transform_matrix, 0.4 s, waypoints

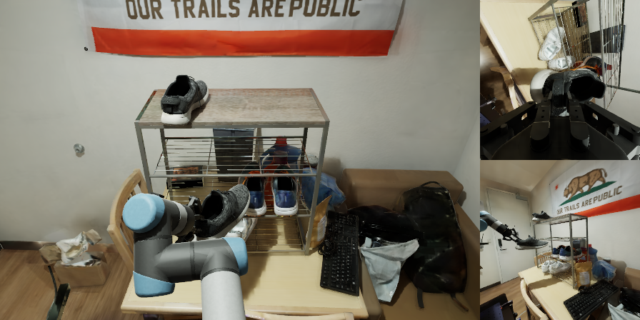R 364 94 459, 64 -27 -72, 66 -28 69, 20. Camera -298 -15 1090, 84 -1 -54, -1 -100 0
matrix: 0.389 0.664 0.639 0.364 0.921 -0.284 -0.266 0.094 0.005 0.692 -0.722 0.459; gripper: 0.020

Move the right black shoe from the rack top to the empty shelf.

matrix: 0.070 0.693 0.718 0.511 0.998 -0.048 -0.052 0.101 -0.002 0.720 -0.694 0.347; gripper: 0.000
